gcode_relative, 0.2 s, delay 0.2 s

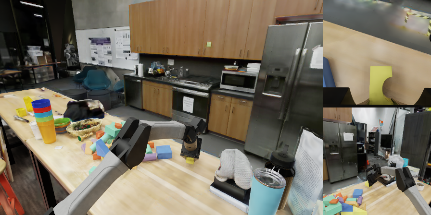R 584 -182 35, 66 11 -74, 15 -99 -2, 33. Camera -136 -382 556, 85 42 -33, 45 -89 1

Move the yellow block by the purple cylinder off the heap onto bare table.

G91 G1 X0.0 Y0.5 Z-2.9 A0.0 B0.0 C0.0 S25.5
